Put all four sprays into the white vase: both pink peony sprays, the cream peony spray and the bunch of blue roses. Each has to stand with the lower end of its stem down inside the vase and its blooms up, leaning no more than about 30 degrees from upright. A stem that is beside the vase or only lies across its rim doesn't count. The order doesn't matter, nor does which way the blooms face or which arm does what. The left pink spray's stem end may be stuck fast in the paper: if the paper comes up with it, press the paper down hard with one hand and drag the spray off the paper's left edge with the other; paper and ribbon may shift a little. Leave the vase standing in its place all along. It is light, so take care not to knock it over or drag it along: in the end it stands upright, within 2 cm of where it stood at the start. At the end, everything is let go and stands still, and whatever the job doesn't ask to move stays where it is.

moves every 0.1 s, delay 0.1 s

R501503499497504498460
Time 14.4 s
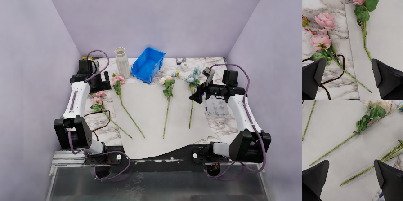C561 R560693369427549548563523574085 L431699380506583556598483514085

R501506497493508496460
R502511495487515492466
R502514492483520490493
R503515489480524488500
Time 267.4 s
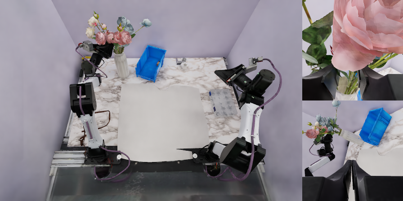C561 R581657378447506585549583525000 L442662434545451575576478439028

L483489468501499504500
L482490463499500505500
L480494461496501506500
L474496454492501509500
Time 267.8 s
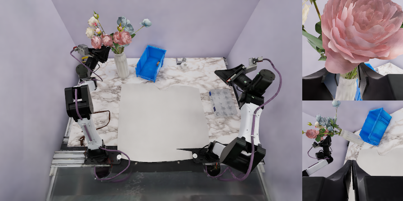C561 R581657378447506585549583525000 L437662427546455576577478440028

L470495449489501511500
L470497446485501512500
L471501446483502512500
L477508454483502511500
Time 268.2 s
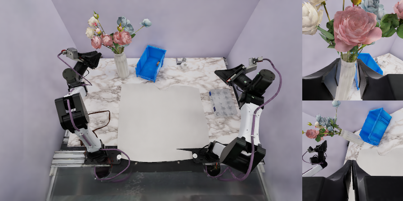C561 R581657378447506585549583525000 L426658410549467581580480443028

L481515462483502510500
L490520477486502506500
L496520487490502503500
L500517494493502501500
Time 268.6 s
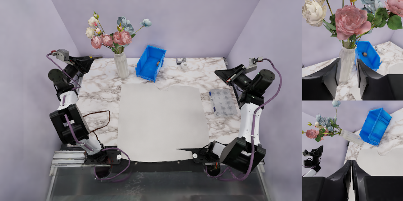C561 R581657378447506585549583525000 L421658401553479583580480444028

L500513496496501501500
L498508497
L498507497
L497506497
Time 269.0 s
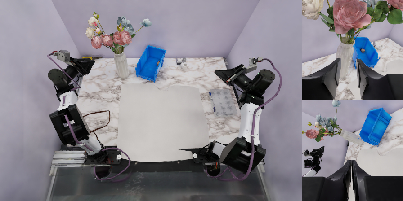C561 R581657378447506585549583525000 L422660401554482582579479443028

L498503498
L498499498
L500496499
L501496499
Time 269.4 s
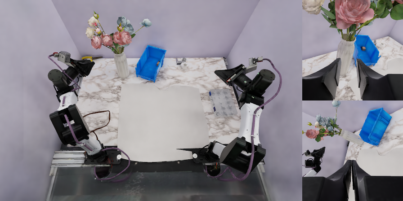C561 R581657378447506585549583525000 L421662400553483583580478444028

L501496499
L500497500
L500499500
hold
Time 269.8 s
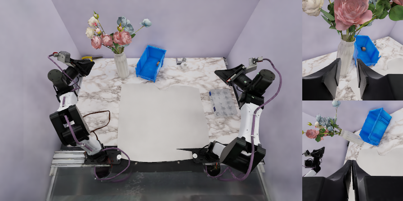C561 R581657378447506585549583525000 L421662400554483583580479444028

hold
R488508505499503496540
R477516511498506492540
R459529519497510484538
R447542524495514479507
R445554530492519474500
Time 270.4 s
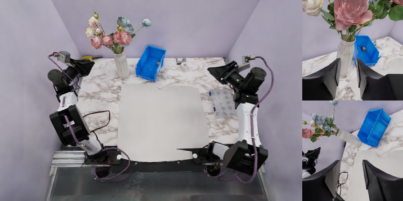C561 R567659382449510586558577526045 L421662400554483583580479444028

R451564535490525472500
R458569539490529470500
R463570542490531468500
R464562541493530467500
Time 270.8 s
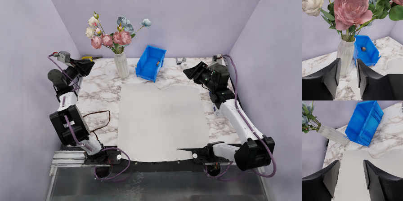C561 R544677390465530589578562510045 L421662400554483583580479444028

R464547541497529467500
R463537539500528468500
R461536537500527468500
R461540534498527468500
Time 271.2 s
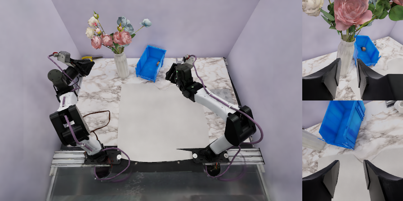C561 R525692402492539592593536492045 L421661400554483583580479444028

R461544531497526468500
R471547529496523471500
R480549527496520474500
R496548526496516480500
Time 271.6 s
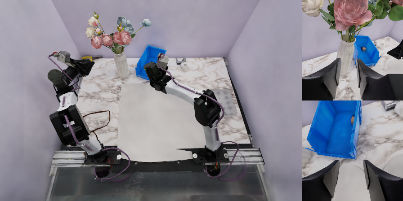C561 R507705415518539590596513476045 L421661400554483583580479444028

R505544527496512484500
R511538522497508489500
R512531521498506492500
R514520513498505493500
